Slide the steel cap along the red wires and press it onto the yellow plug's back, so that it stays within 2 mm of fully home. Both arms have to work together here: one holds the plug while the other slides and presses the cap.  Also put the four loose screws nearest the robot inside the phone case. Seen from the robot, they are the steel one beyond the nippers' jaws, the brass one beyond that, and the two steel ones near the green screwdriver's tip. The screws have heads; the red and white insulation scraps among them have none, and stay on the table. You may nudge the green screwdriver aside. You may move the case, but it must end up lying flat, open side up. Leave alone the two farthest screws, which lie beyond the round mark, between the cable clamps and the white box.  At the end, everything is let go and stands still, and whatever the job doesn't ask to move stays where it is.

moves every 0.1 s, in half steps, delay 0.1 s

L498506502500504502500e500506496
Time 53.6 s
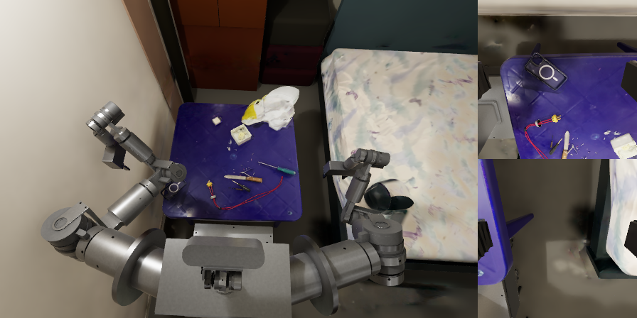C566 R625803359500600503600500494096e630786304 L367763369502600501506499600096e414746348

L490522509502518506500e497524486
L483540515505536512500e494546472
L481558519505550518500e492566456
L483576523503564520500e489580441
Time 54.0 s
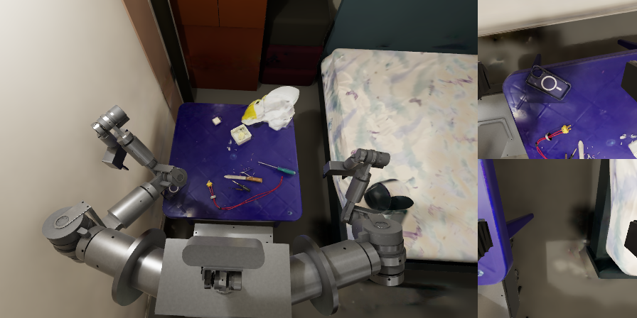C566 R625803359500600503600500494096e630786304 L364771373494600505532497595096e413756341

L487588527503576520500e484588427
L499596526503586520500e479592411
L517606519501592520500e474594395
L535616510499594516500e469588384
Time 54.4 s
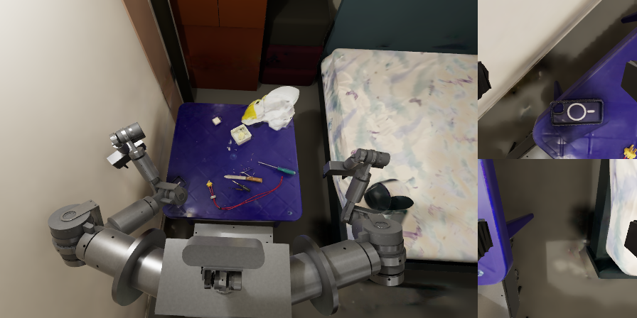C566 R625803359500600503600500494096e630786304 L364792379485598516584504554096e408774323

L552618497499596510500e465578380
L569618478498596506500e463568374
L580616459496590502500e461554374
L585608443496582496500e461542380
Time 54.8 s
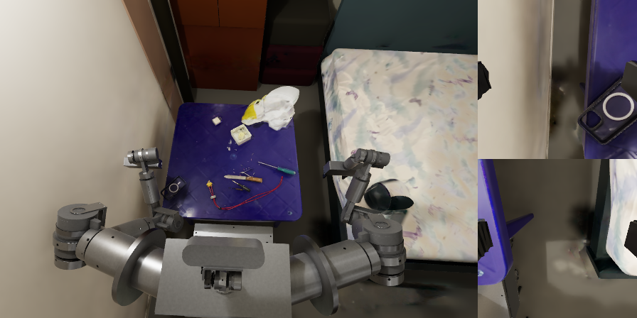C566 R625803359500600503600500494096e630786304 L379818376496597524598508481096e401789296

L584594433498572492500e462530388
L578580430498562492500e466520400
L566564432498550492500e473512419
L549544445498534492500e479506439
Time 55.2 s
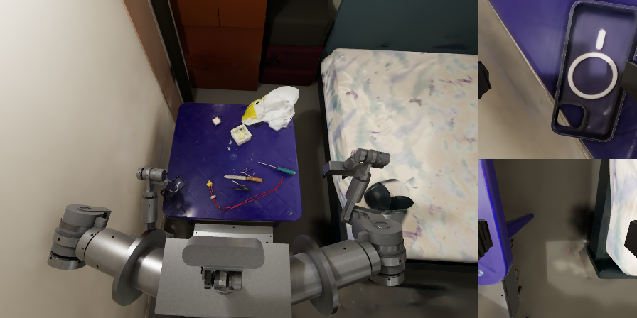C566 R625803359500600503600500494096e630786304 L397835362514597521577502437096e394795276

L526524466500518494500e488502467
L509508487500506498500e495500486
hold
hold
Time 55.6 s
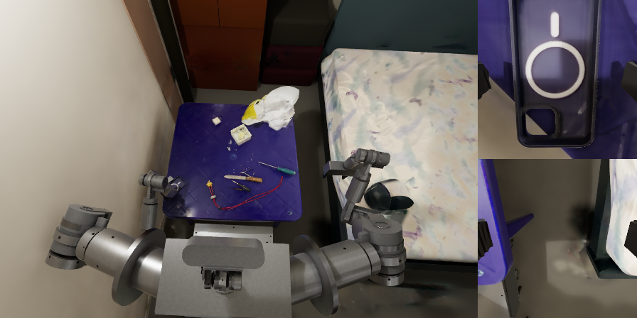C566 R625803359500600503600500494096e630786304 L400838358518597519572500431096e391795270

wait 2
L500510502
L500520504
L500522502e470508496
L500512500e464508498
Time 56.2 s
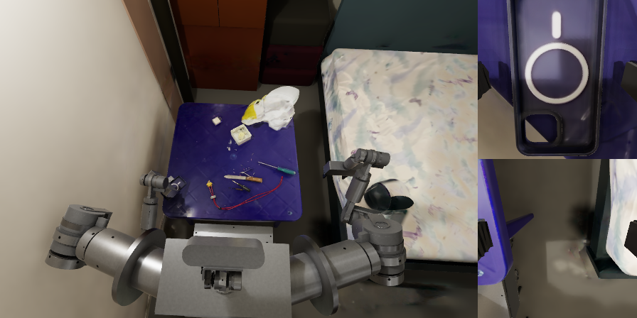C566 R625803359500600503600500494096e630786304 L401842359518596519573500431096e390796269

L498512498
L500514500
L500514498
L500514498e470506498
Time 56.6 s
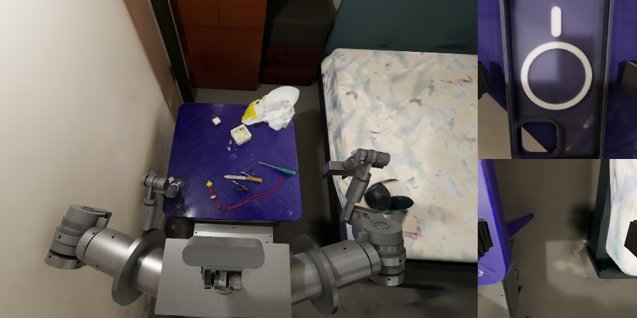C566 R625803359500600503600500494096e630786304 L401844359518597519572500431096e385797269

L500508500500500500495e472506500
L496502500500502502495
L500500500500500500491
L500500500500500500495
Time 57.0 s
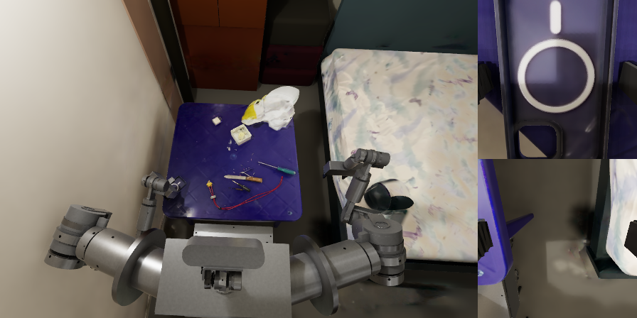C566 R625803359500600503600500494096e630786304 L401845359518597519572500431087e383797268

L500500500500500500491
L500500500500500500495
L500500500500500500491
L500500500500500500495
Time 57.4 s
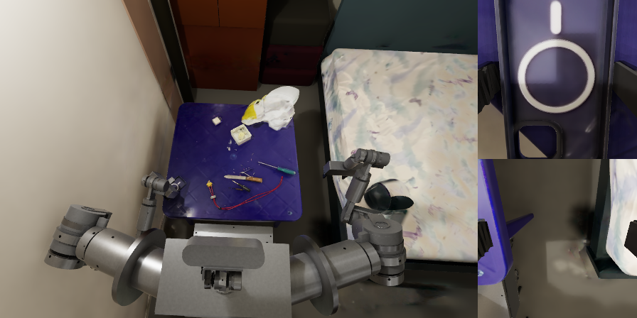C566 R625803359500600503600500494096e630786304 L401845359518597519572500431077e383797268

L500500500500500500493
L500500500500500500495
L500500500500500500495
L500488500500500500505
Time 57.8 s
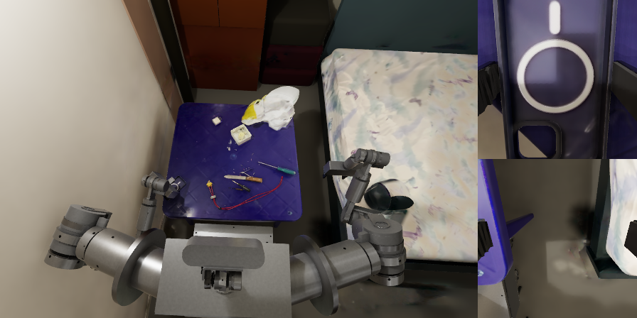C566 R625803359500600503600500494096e630786304 L401845359518597519572500431077e383797269

L500476500
L500472502
L500472500
L502484500e482502509
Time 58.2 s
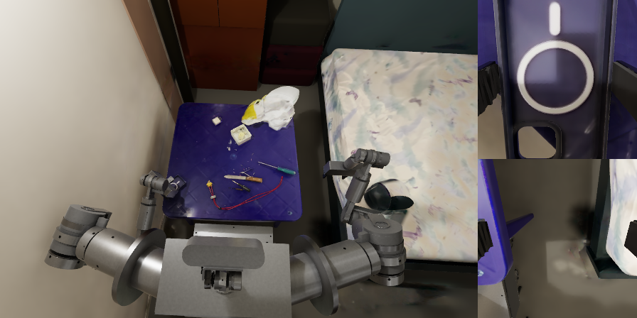C566 R625803359500600503600500494096e630786304 L400840358518597519572500431077e383797270

L502496502e480504505
hold
hold
hold
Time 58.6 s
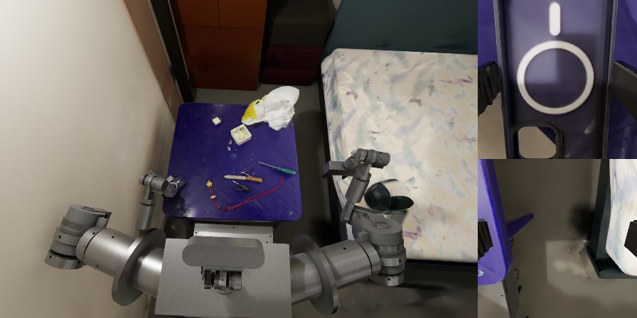C566 R625803359500600503600500494096e630786304 L401839359518597519572500431077e381797273

L514498507500502498500e500500508
L558492527504508494500e504500528
L609484550507514490500e509496552
L652476560507518488500e514492575
L678470558505522486500e519486595
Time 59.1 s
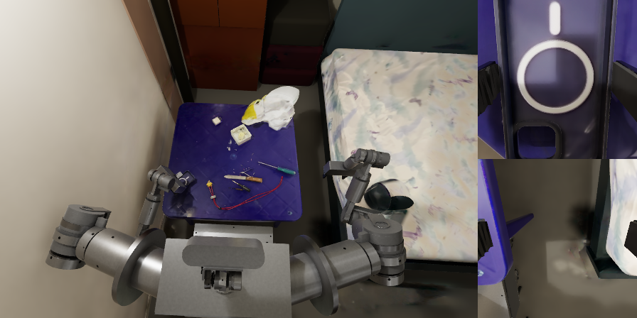C566 R625803359500600503600500494096e630786304 L424836368527594520565498424077e383796283

L689472549503524488500e520478609
L683478540502522494500e520468615
L660488531500518498500e523458617
L628502529498512504500e520450613
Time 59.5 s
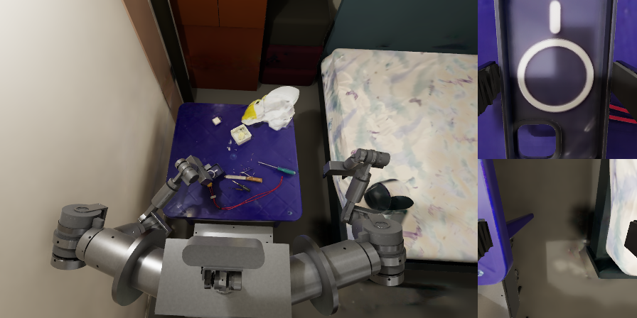C566 R625803359500600503600500494096e630786304 L465832376537592515551494414077e388789307

L590516533497504510500e518442609
L554524543497496512500e514438601
L523528555499490514500e511438588
L498524564501486514500e510442574
